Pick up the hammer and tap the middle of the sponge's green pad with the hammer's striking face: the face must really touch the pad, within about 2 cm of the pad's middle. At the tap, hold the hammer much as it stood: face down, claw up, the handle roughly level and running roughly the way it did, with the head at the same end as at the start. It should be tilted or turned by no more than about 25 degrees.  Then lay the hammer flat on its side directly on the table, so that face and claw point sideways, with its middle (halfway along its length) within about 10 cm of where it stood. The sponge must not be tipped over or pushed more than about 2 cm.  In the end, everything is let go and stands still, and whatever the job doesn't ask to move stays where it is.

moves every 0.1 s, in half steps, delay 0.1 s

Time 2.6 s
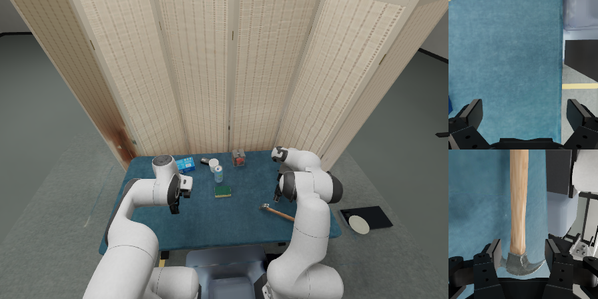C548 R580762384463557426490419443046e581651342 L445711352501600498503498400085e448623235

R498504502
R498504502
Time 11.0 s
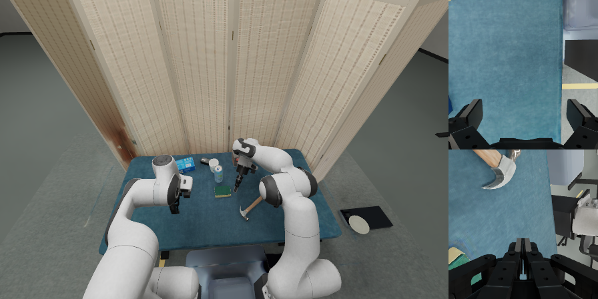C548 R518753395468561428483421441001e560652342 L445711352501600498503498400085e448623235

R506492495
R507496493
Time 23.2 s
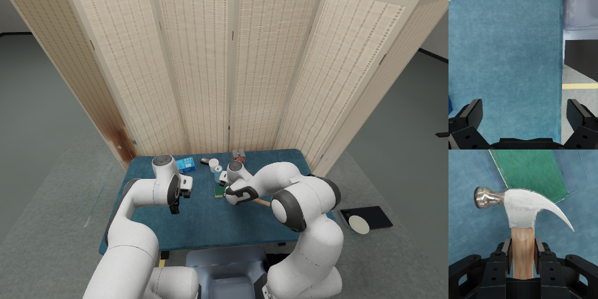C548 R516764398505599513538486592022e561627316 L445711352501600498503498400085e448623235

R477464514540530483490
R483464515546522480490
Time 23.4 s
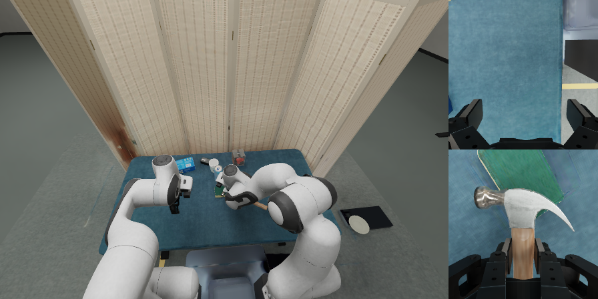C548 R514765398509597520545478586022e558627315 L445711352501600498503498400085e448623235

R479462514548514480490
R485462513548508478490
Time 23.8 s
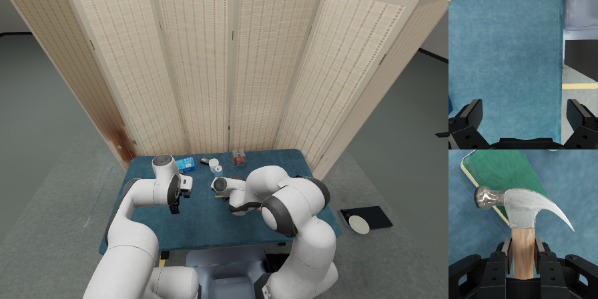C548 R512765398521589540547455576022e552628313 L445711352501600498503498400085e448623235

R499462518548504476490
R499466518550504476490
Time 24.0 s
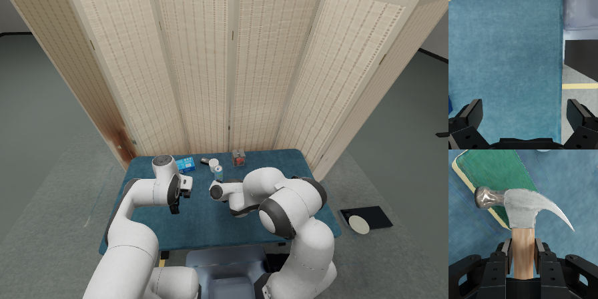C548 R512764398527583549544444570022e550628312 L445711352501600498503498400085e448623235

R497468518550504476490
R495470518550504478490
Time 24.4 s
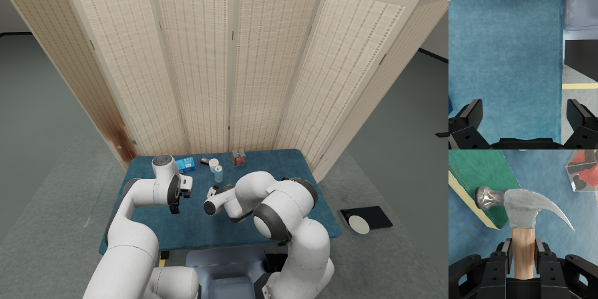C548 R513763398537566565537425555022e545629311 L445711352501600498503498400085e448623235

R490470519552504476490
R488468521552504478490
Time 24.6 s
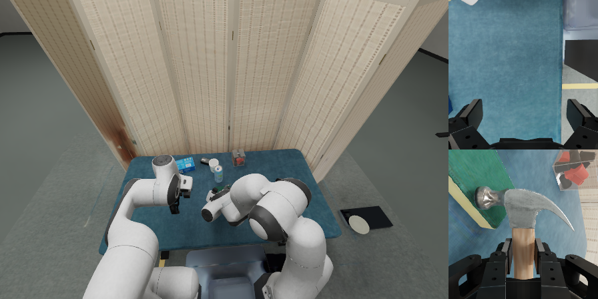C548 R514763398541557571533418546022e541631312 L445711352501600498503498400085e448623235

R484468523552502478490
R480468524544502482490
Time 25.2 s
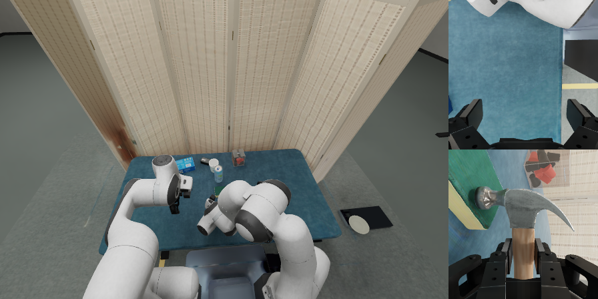C548 R514764398548533581522406525022e531638314 L445711352501600498503498400085e448623235

R484458525516500499490
R484458523514500499490
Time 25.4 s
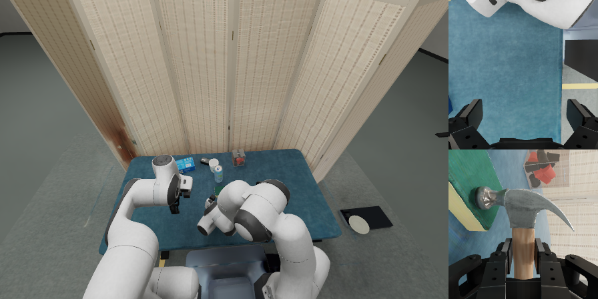C548 R514764398548532581522406525022e530638314 L445711352501600498503498400085e448623235

R484460521514500499490
R485466515512500499490
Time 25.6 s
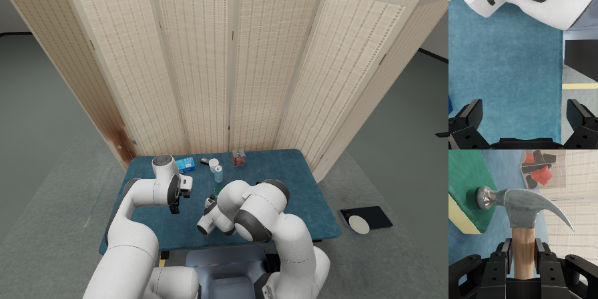C548 R514763399549531582522405523022e530638314 L445711352501600498503498400085e448623235

R489476509508498501490
R496488502
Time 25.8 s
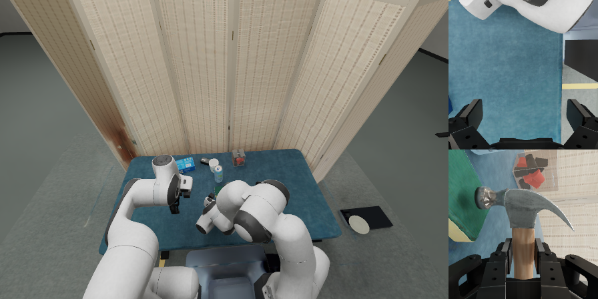C548 R512760401549528583521404520022e530638314 L445711352501600498503498400085e448623235

R502496498
R506498499
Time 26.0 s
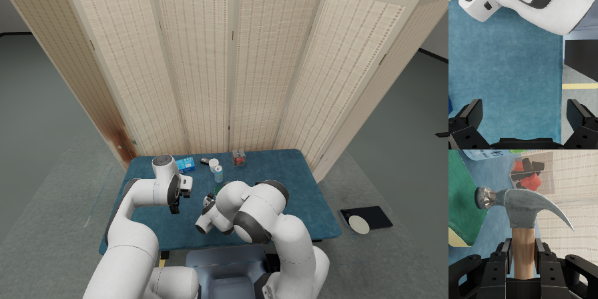C548 R511759401548527584522404518022e529638314 L445711352501600498503498400085e448623235

R506498497
R504498496
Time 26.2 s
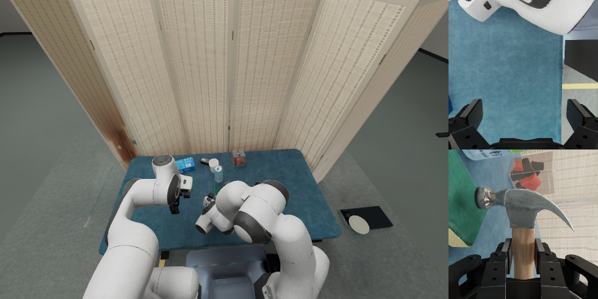C548 R512759401548527583522404518022e529638314 L445711352501600498503498400085e448623235

R504498496
R502498496
R502498496
R502498496
R502496498
R500496498
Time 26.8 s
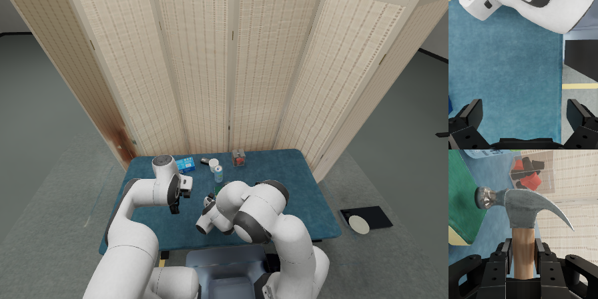C548 R512760401548527584521404518022e530638314 L445711352501600498503498400085e448623235

R500496498
hold
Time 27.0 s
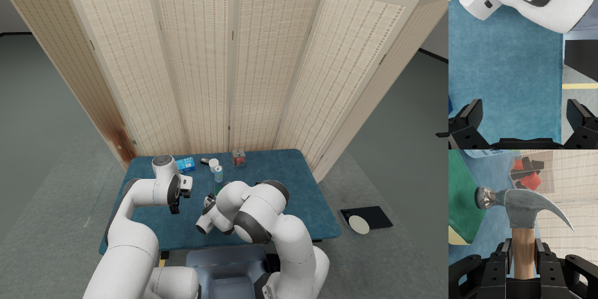C548 R512759401548527584521404518022e530638313 L445711352501600498503498400085e448623235

hold
hold
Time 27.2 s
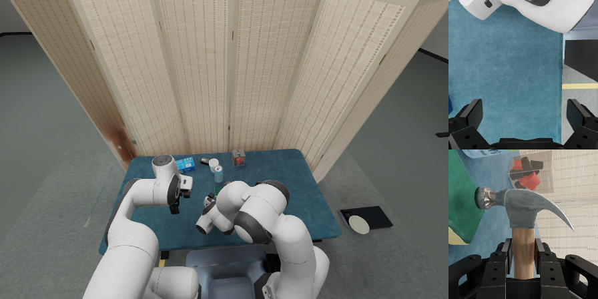C548 R512759401548527584521404518022e530638313 L445711352501600498503498400085e448623235

hold
hold
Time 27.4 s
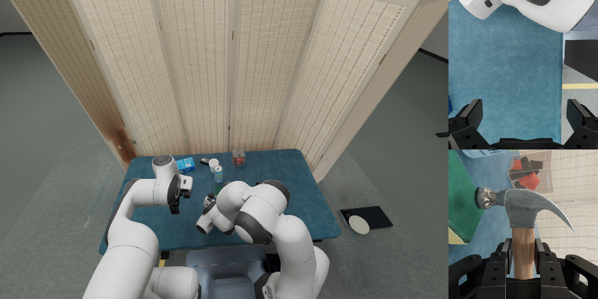C548 R512759401548527584521404518022e530638313 L445711352501600498503498400085e448623235

R496508502
R494514505
R494514505
R493520507
R491524507
R493526507
R493530509
R491536509
R491536511
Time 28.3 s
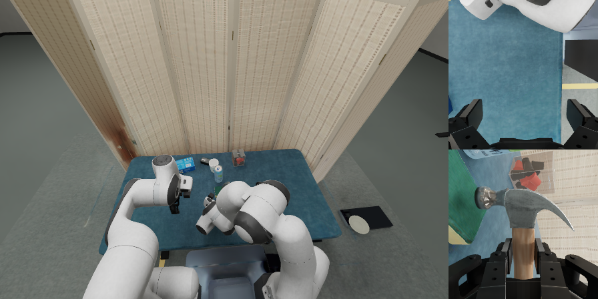C548 R512759401547527584522404519022e530638313 L445711352501600498503498400085e448623235

R491540511
R489540513
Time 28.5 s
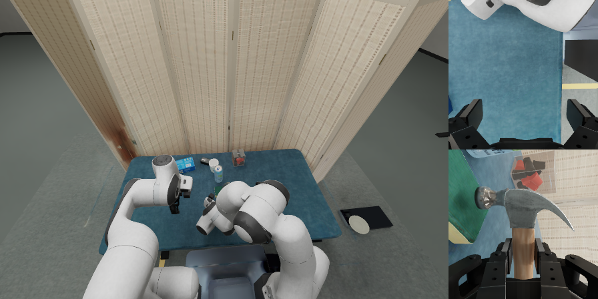C548 R512760400547527584522404519022e530638314 L445711352501600498503498400085e448623235

R489538515
R489538515
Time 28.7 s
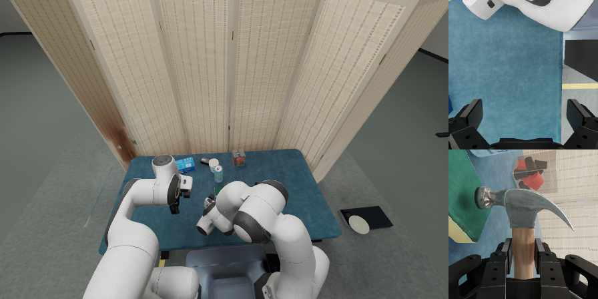C548 R512761400547527584522404519022e529639314 L445711352501600498503498400085e448623235

R489540515
R489538515
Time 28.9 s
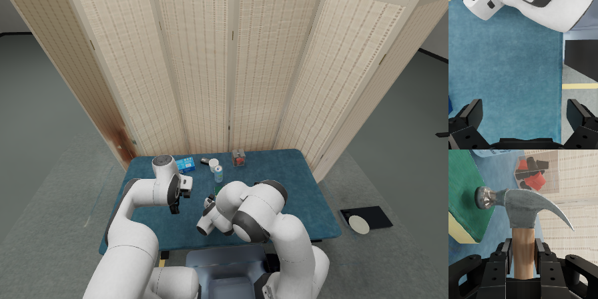C548 R512762400547527584522404519022e529640314 L445711352501600498503498400085e448623235

R489540515
R491540515
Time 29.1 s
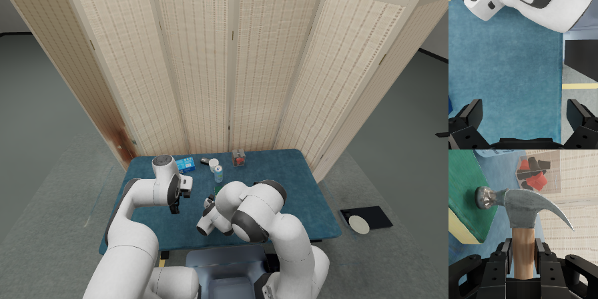C548 R512763401547527584522404519022e528640315 L445711352501600498503498400085e448623235

R491538515
R491538513
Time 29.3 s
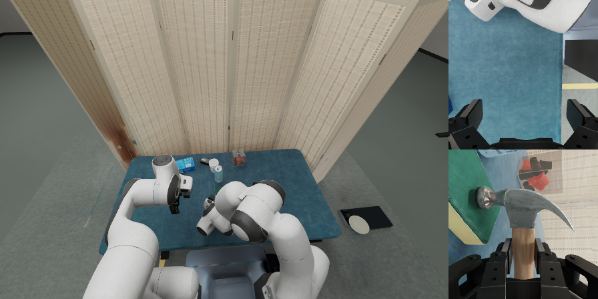C548 R512765401547528584522404519022e528641315 L445711352501600498503498400085e448623235

R491540513
R491536513
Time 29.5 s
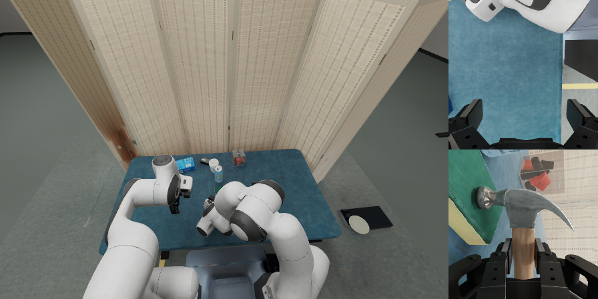C548 R512766401547528584522404519022e527642316 L445711352501600498503498400085e448623235

R491538513
R491540513
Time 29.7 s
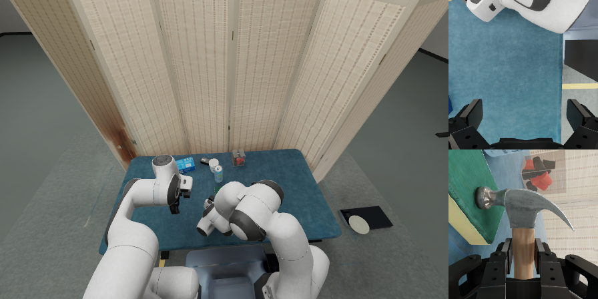C548 R512767401547528584522404519022e527642316 L445711352501600498503498400085e448623235

R493538513
R493536513
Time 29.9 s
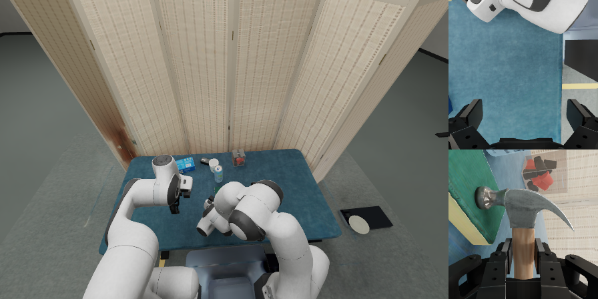C548 R512767401547528584522404519022e526643316 L445711352501600498503498400085e448623235

R493536513
R493536513
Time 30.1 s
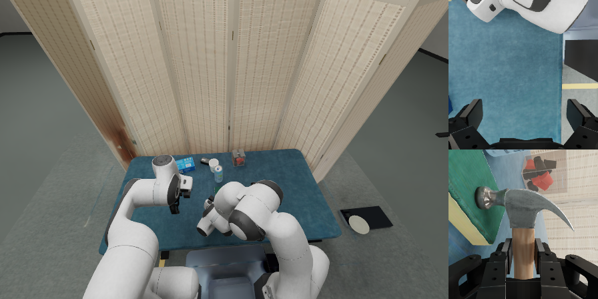C548 R512767401547528584522404519022e526643317 L445711352501600498503498400085e448623235

R493536513
R500500500500500500490
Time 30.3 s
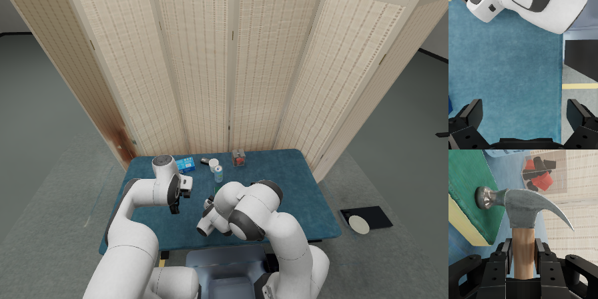C548 R511767401547527584522404518022e526643317 L445711352501600498503498400085e448623235

R500500500
R502500496
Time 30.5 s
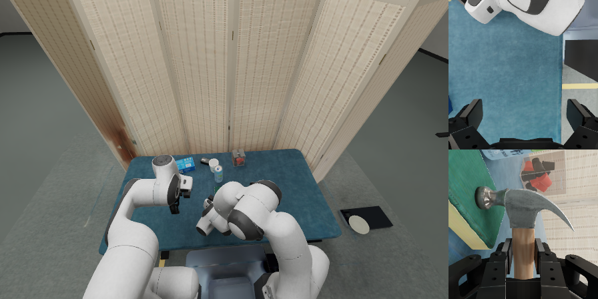C548 R511767402548526584523404517022e526644317 L445711352501600498503498400085e448623235

R502500494
R502484494
R502468494
R506450495494498503490
R510432495488498505490
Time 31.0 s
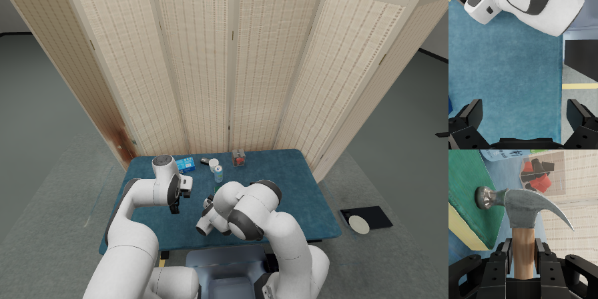C548 R511767402547526584523404517022e526644317 L445711352501600498503498400085e448623235

R523422494475496510490
R539416491463496513490
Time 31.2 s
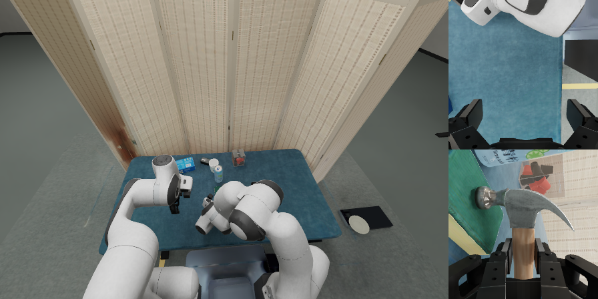C548 R509765403546529584525405519022e528642316 L445711352501600498503498400085e448623235

R559424487454496516490
R574436480452496518490
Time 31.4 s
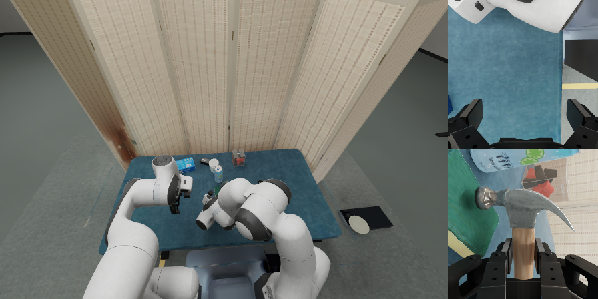C548 R509761405543538582528408527022e533637315 L445711352501600498503498400085e448623235

R587454471450496520490
R591468463450498520490
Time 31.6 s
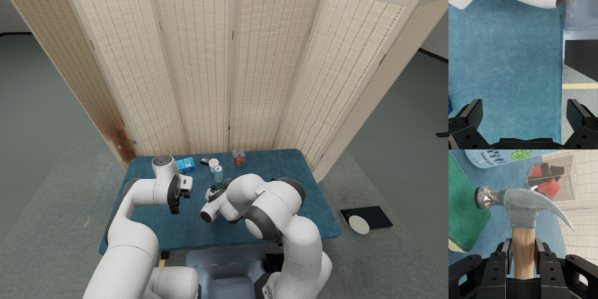C548 R513758406539549578533414538022e541631312 L445711352501600498503498400085e448623235

R594478458450498520490
R592482457450496520490
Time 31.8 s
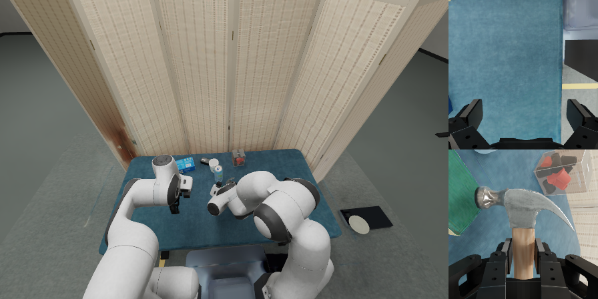C548 R519757406536560571537421549022e547628310 L445711352501600498503498400085e448623235

R590484455452496522490
R588484453454496522490
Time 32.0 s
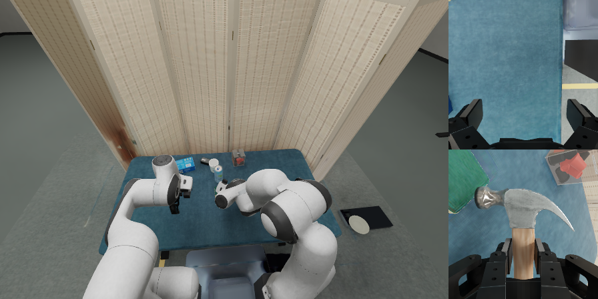C548 R526758405532571563540429559022e553625309 L445711352501600498503498400085e448623235

R587488449454496522490
R585494447456496524490
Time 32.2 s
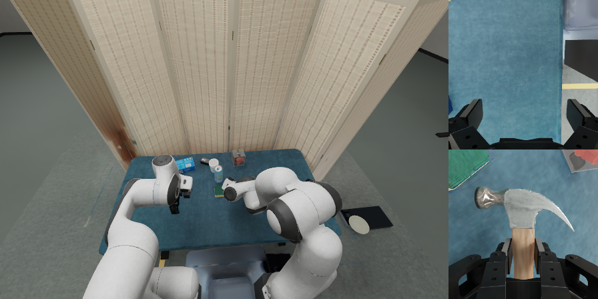C548 R533758403528579554543439567022e557624308 L445711352501600498503498400085e448623235

R581502445456494524490
R579508442458494527490
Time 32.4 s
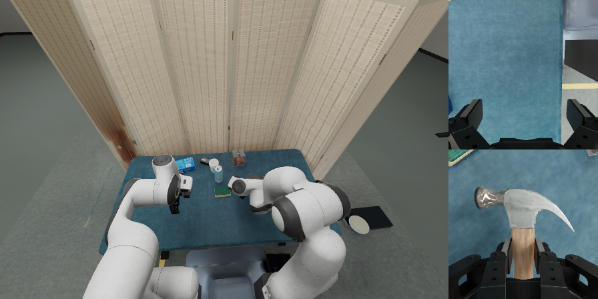C548 R540760401524587543546451574022e561623308 L445711352501600498503498400085e448623235

R554502450472496520490
R552504450474496520490
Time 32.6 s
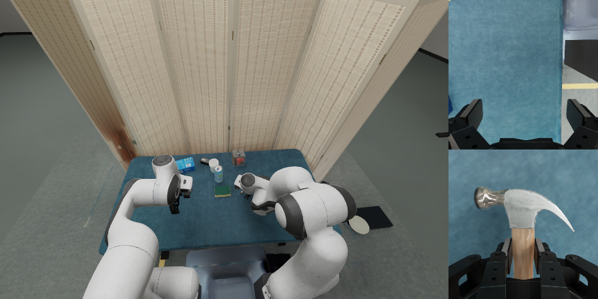C548 R547762399519593533548462579022e563623308 L445711352501600498503498400085e448623235

R552508448472496520490
R542504453476496518490
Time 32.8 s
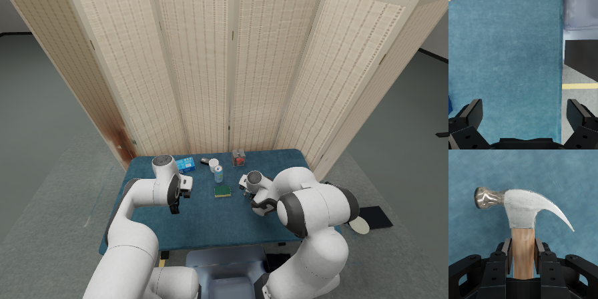C548 R551765396515595525549470582022e565623308 L445711352501600498503498400085e448623235

R552508452476496518490
R560514449474498520490
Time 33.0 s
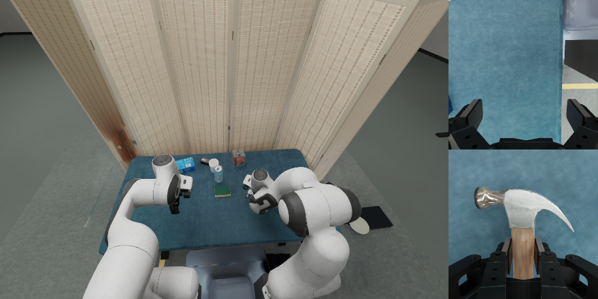C548 R555767394511598518550479584022e566623308 L445711352501600498503498400085e448623235

R554512452475496516490
R558518453472496518490
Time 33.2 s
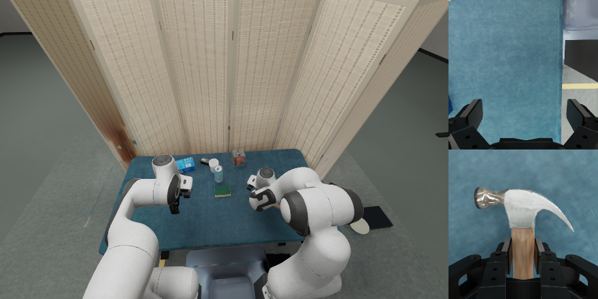C548 R560768391507599511550487586022e568623308 L445711352501600498503498400085e448623235

R560524453468498519490
R541520465475498516490
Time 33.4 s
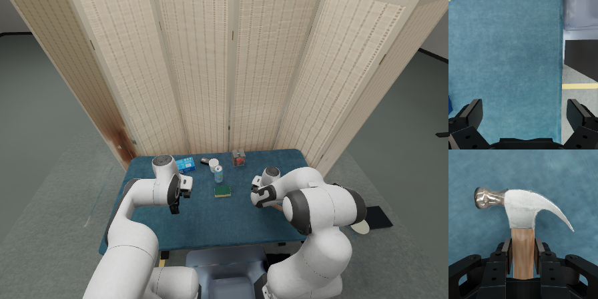C548 R565770387503600503550496586022e570623309 L445711352501600498503498400085e448623235

R538524473479498514490
R534530477481498514490
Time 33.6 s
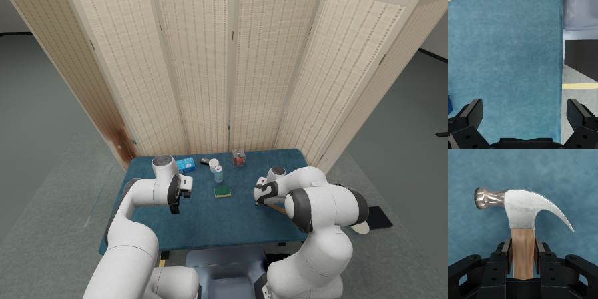C548 R570772384500600496550504587022e572623310 L445711352501600498503498400085e448623235

R528530476487498513490
R526528480493500511490
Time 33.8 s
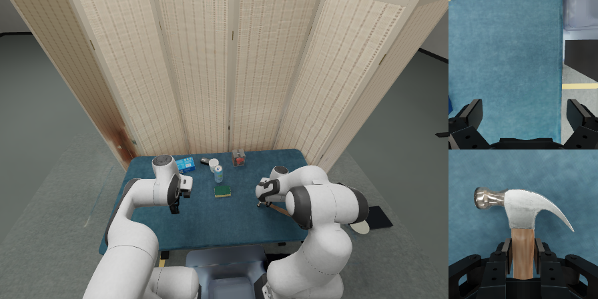C548 R573774382498600491549509586022e573624312 L445711352501600498503498400085e448623235

R513524487497500508490
R500518494499500508490
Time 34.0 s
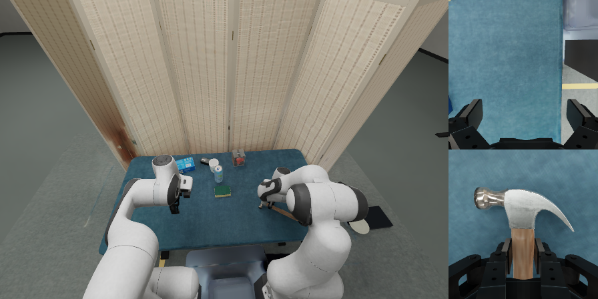C548 R576777380497599488549512586022e574625314 L445711352501600498503498400085e448623235

R492512501501500506490
R490510503503500506490
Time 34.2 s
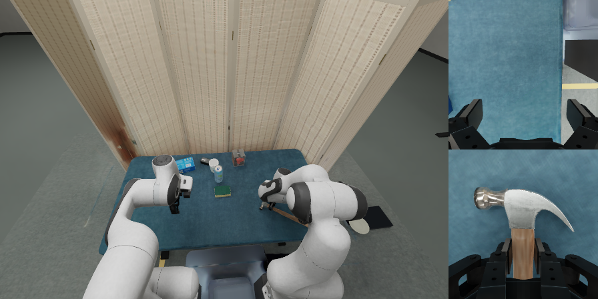C548 R576779380497599487549513586022e575626315 L445711352501600498503498400085e448623235

R492506505503500506490
R492502503503500506490
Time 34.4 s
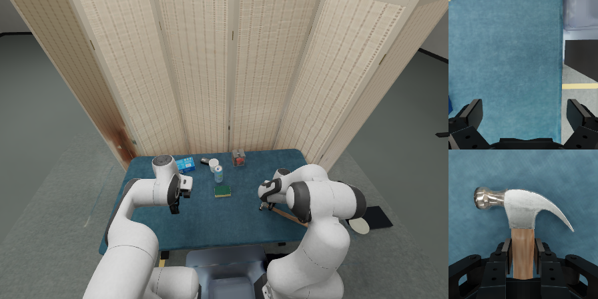C548 R576780380496599487549513586022e575627316 L445711352501600498503498400085e448623235

R494502503503500506516
R494502501503500506516
